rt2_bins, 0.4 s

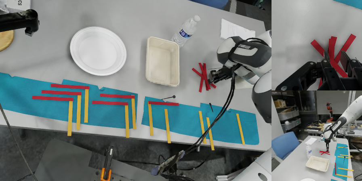R 662 -235 52, 0 0 -100, -48 88 0, 27. Camera 53 246 865, 45 -17 -88, 27 -91 31

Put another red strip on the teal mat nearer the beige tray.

0 127 128 115 128 128 128 179
